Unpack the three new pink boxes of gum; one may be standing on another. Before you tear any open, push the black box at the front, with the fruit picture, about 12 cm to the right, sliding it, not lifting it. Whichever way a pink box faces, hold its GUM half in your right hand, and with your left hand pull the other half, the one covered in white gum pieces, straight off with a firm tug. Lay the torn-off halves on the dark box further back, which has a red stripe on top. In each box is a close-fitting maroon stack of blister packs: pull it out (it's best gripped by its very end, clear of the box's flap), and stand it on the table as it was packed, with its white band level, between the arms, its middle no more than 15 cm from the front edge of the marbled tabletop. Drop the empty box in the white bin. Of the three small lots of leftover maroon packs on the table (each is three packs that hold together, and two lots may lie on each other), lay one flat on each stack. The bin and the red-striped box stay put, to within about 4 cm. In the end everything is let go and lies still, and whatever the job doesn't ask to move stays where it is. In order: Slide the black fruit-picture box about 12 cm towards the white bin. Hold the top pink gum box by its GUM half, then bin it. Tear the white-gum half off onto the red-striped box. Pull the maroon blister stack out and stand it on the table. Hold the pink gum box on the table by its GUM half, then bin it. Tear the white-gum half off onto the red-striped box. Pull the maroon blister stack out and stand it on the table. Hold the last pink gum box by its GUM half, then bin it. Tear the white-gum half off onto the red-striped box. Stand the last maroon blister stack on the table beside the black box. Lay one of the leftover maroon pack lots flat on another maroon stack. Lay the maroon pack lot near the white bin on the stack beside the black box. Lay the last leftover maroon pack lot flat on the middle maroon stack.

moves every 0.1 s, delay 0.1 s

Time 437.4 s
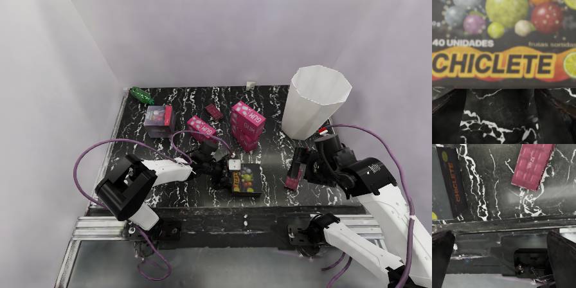C559 R570665317494586551597517483092 L511703328581559497496499400070

hold
R497498506503498499500 L495497499
R494497511506496498500 L491493499
R489494521512493497500 L488489499
R485491531517490496500 L485485498
R482490539521489496500 L480478501501498500500
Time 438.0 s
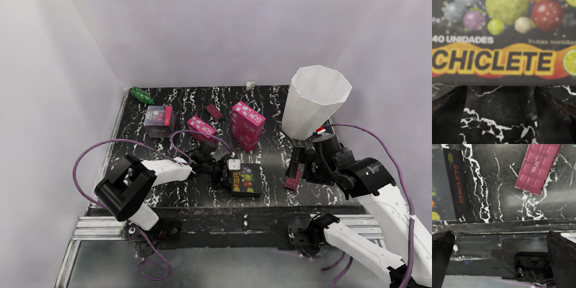C559 R567664319491583556598517490092 L509702329580560497498498400070

R481490543523488495500 L477474502501497499500
R480489545525487496500 L474474505500490500523
R480486547527487497500 L472476509500484501523
R479484548528486499500 L471478512498479502516
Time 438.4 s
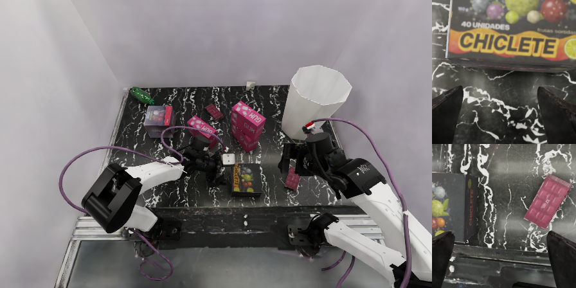C559 R561663329486572568599514506092 L504693332581558506506502400091

R478482548528486500500 L468482514497474503500
R476479547529485502500 L466485516495471503500
R473477546528484503500 L465487516495470503500
R473477545528483505500 L465487517494469503500
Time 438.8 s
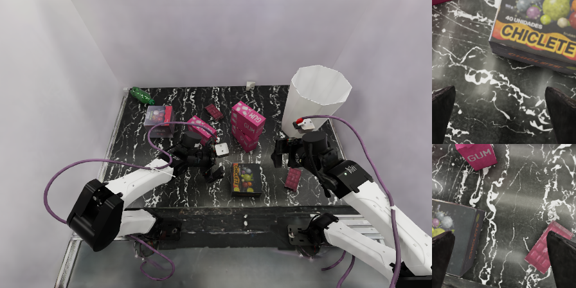C559 R556662340476557579597510522092 L497685338578557526530503405092

R474475544528483506500 L464487517494469503500
R474475542528483507500 L465485518495468503500
R473472540527483507500 L465481520496468503500
R473471538527483508500 L465479521497468502500
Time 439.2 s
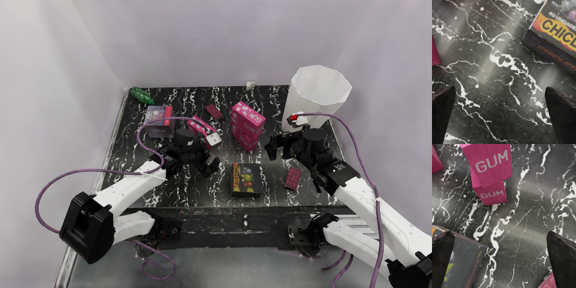C559 R551661351464541584593508536092 L489680344567560545555501417092

R474470536527483509500 L464479522497468502500
R476471533526483510500 L463480521497467502500
R476470531526483510500 L463480520497467502500
R477469529526484511500 L463480519498467502500
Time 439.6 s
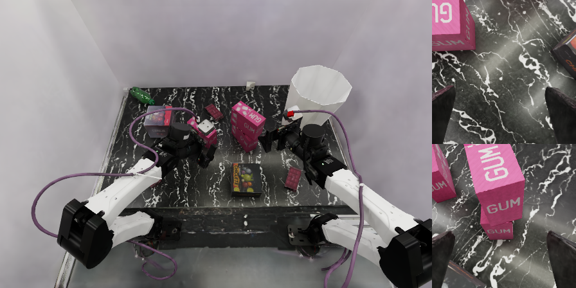C559 R545659362450524583587507550092 L482673351551561561576500435092

R477468526525484511500 L461479519498467502500
R479469524524484511500 L461480519497467502500
R481468521523485511500 L460481519497467502500
R484469517521487510500 L461484519496467503500
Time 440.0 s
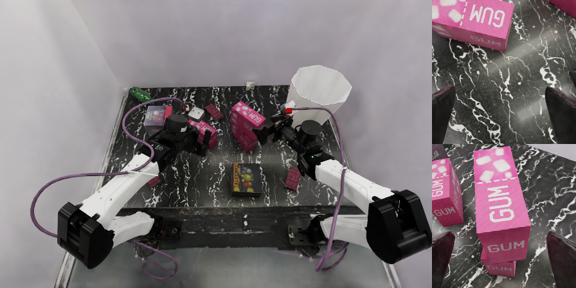C559 R540658369440510579580506560092 L476666357535560572590500456092

R486467513520489510500 L460488517495467503500
R491466507517492508500 L460488516495466503500
R495467504514495507500 L458486516496466503500
R498469502511497505500 L458485515496466503500
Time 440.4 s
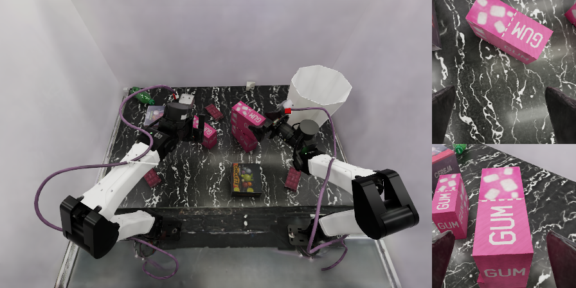C559 R536657373432497574574504568092 L467658364511562578599499487092

R499473502509498504500 L458485514496466503500
R500478503507499503500 L458486513496466503500
R500480503506499503500 L457486512495466503500
R501483502506499503500 L457487511495466503500
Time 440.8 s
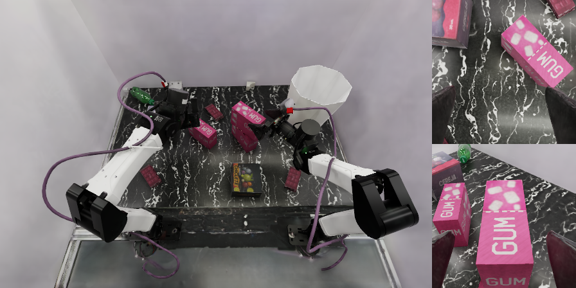C559 R536653374431493572573502569092 L460651372489563577599499516092

R501489501504500502500 L458488508495468503500
R500497500 L465493502495475504500
L468496497495478504500
R499502500 L470497496495481504500
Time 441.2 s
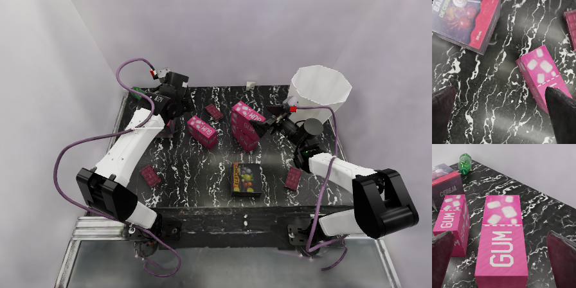C559 R536649374431488572572500569092 L454646377471564572592498539092

R499504500 L472496497496482504500
R499504499 L473497497496484504500
R499504500 L476499495496486505500
R499504500 L478500494495488505500
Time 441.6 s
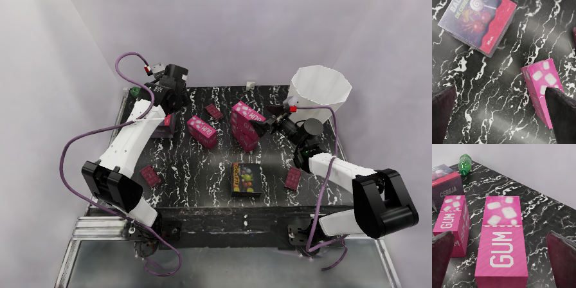C559 R536649374431488572572500569092 L450644379463565567587497550092

R499504500 L478499495496488505500
R500503500 L478498495496488505500
R500503500 L478498496496488505500
R501503500 L480500494496490505500
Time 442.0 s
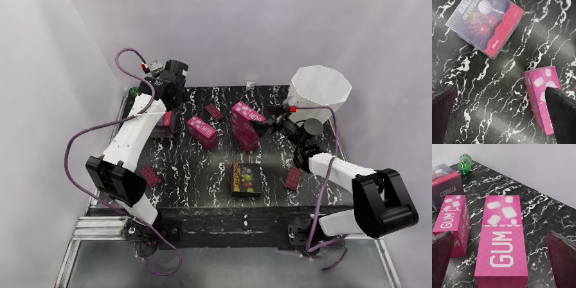C559 R536649374431488572572500569092 L448642381458565564583498556092

R500503500 L482502492496493505500
R501503500 L483504490496495505500
R500503500 L484503491496495505500
R500502500 L484502491496496505500
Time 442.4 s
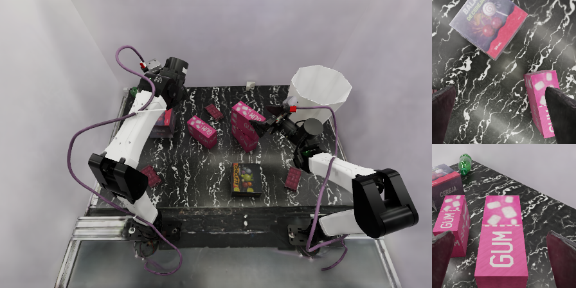C559 R536649374431488572572500569092 L448642381457565562581498558092

R500502500 L485502491496496505500
R501502500 L487501493497496504500
R501502500 L492501495498498503500
L496500497
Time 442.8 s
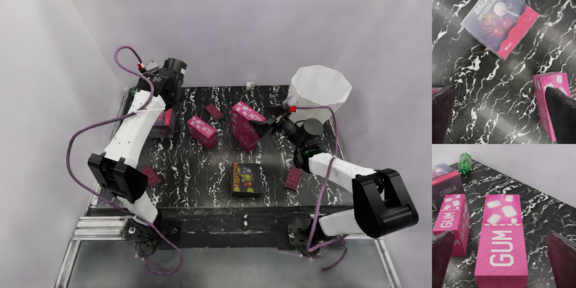C559 R536650374431489572572501569092 L444643379452566559579503561092

hold
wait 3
R499510501
R498519503
R496531505
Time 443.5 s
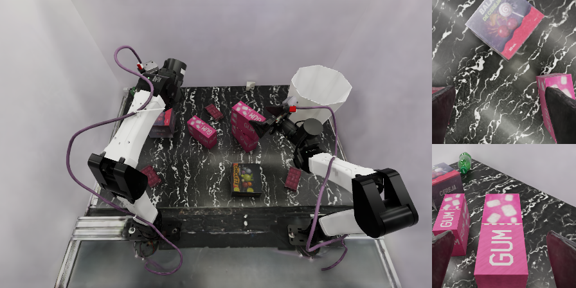C559 R536652374432490572572502569092 L444643379452565558579503562092

R494534506
R495525504503499501500
R496512502506499501500
R498496500508499502472
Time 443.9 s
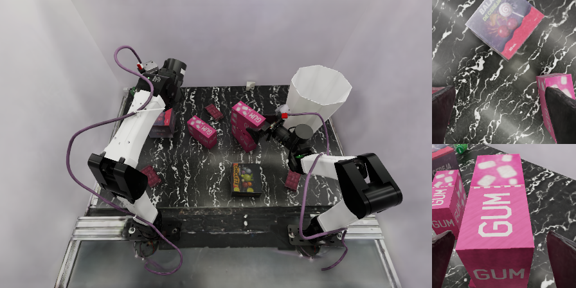C559 R535667376432496573573505569092 L444643379452565558579503562092

R498488499508499502472
R499487499507500502480
R499489499505500501500
R499492499504500501500
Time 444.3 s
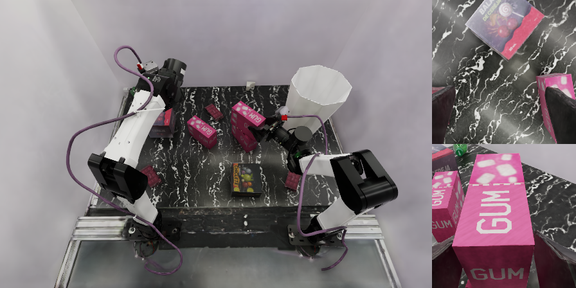C559 R535666376432493573573503569065 L444643379452565558579503562092

R498493498504499501500
R498493498504499500500
R499495499503499500460
R499498499501500500460
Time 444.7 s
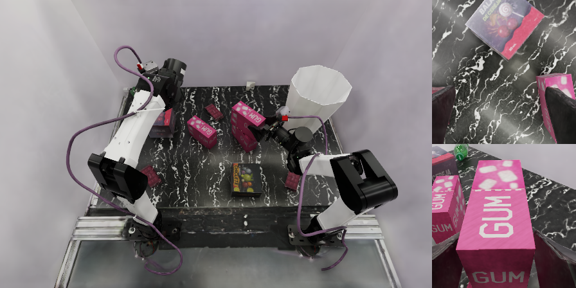C559 R535664376431490572572502569054 L444643379452565558579503562092

R500499500501500500460
R500499500500500500460
R500499500500500500460
R500490500
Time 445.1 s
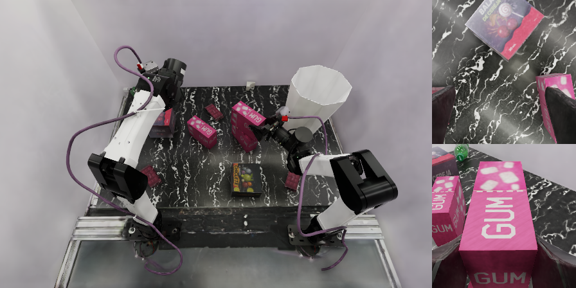C559 R535664376431490572572501569054 L444643379452565558579503562092

R500481500
R493469497
R485457494
R485458496
R475461493505501502490
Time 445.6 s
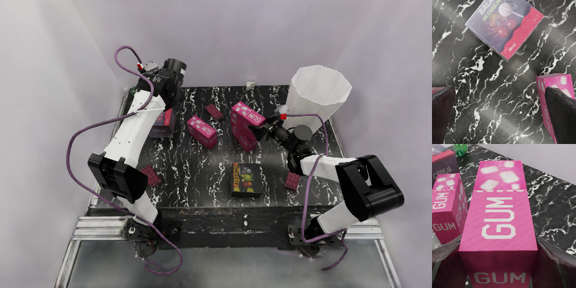C559 R533663374432495573573503569054 L444643379452565558579503562092

R469465492507502503490
R462466490509504504490
R457467487508503504490
R457468487508504505490
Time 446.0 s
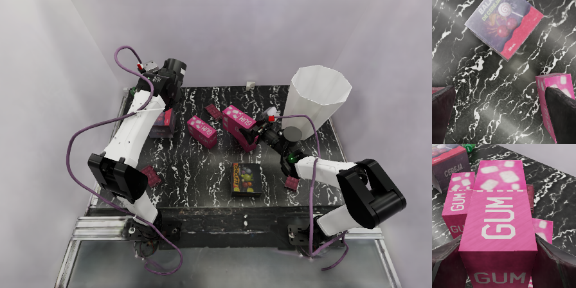C559 R522664369431499572572503569054 L444643379452565558579503561092

R462464493511506506490
R464461499512508507490
R463459501513509508490
R460461498512507509490
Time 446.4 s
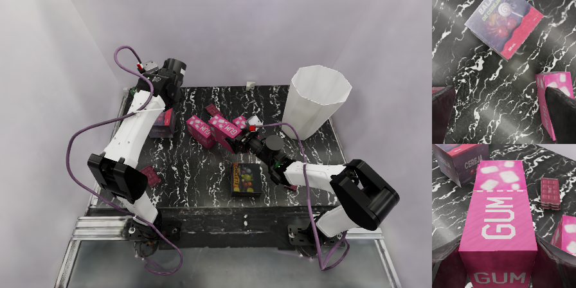C559 R508666362432503573573501568054 L444643379452565558579503561092

R457463495511506509490
R455465493510505510490
R452466491509503510490
R450466489508502511490
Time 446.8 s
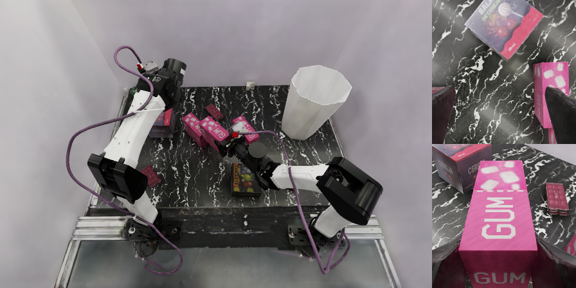C559 R496668359437502578578496563054 L444643379452565558579503561092

R449466486508501511490
R452466487507500512490
R454466486507499512490 L508508500
R457465488506499513490 L515515500
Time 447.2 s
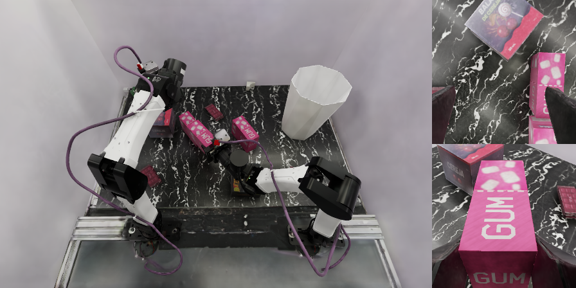C559 R484669355440501580580493560054 L444643379452565558579503561092

R468464493506499513490 L524525499
R478463497505498513490 L530528499
R487463501505498513490 L528524499503498500500
R491459504505499514490 L521520498505496500500
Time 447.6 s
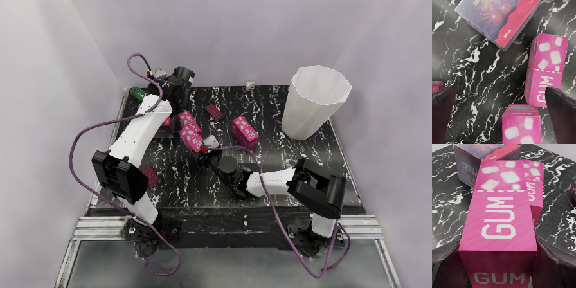C559 R477671351438502579578492562054 L451652377454568557581506558092

R492457505506500514490 L515516497505495500500
R492457505506500514490 L511515496505495500500
R493458505506500514490 L509509496505496500500
R495464504505500512490 L507505497505496500500
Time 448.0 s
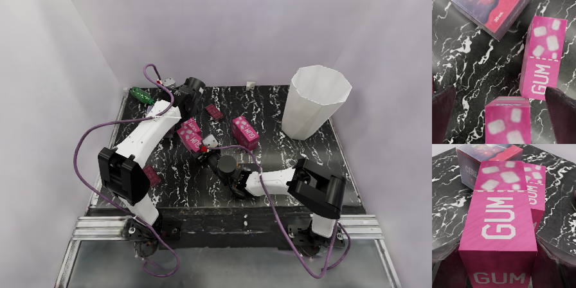C559 R476668351438499579579494562054 L455659375453568557580506559092

R498470503505500510490 L505502497505497500500
R499474502504500509490 L504502497505497501500
R500479502504500507490 L504503496504497501500
R501484502503500505490 L505502496504497501500
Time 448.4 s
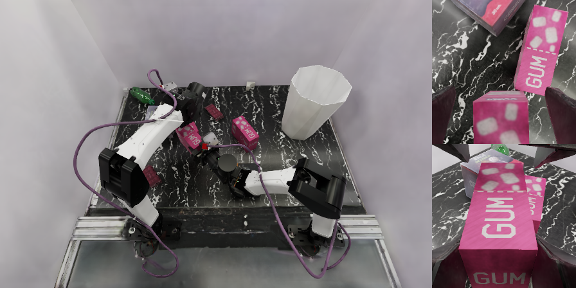C559 R475664352438493578579498562054 L457661373453567557580505560092

R502489502502500503490 L505503496504497501500
R502495501 L503501497504497501500
R502504499 L501499499504497501500
R501509497498499496490 L500496501504497501500
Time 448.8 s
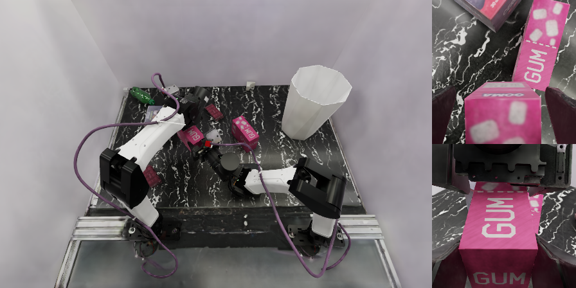C559 R475659353440487579579501561054 L458663372453567557580504560092

R500509496498499495490 L500496500503498501500
R500509496498499495490 L500496500503498501500
R501508497498499496490 L500496500503498502500
R500506497499499497490 L500497500502498502500
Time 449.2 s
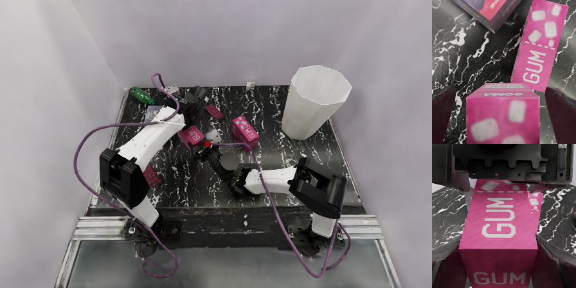C559 R475660353439489579579500561054 L458662372453566558579503561092

R500505497
R500504498
R501504498
R501504499
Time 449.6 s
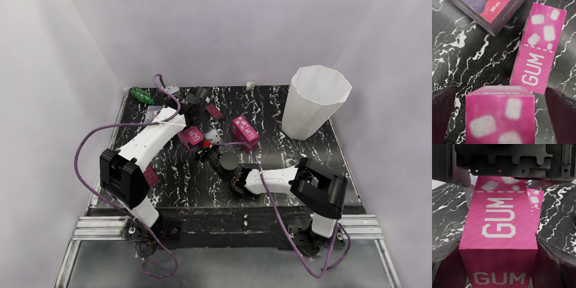C559 R475660353439490578579499561054 L458661373451564559578503562092

R501503499
hold
hold
hold
